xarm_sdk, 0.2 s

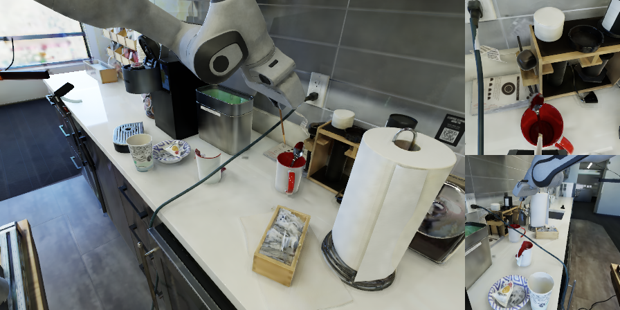R 736 -186 305, 53 -11 -84, -21 -98 0, 4. Camera 226 -581 542, 57 63 -53, 75 -66 2
arm.set_servo_cartesian([736.3, -186.1, 305.0, 179.7, -32.9, -11.7])
arm.set_gripper_position(49)

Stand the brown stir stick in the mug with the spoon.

arm.set_servo_cartesian([740.6, -176.5, 270.0, 179.9, -33.3, -11.8])
arm.set_gripper_position(7)
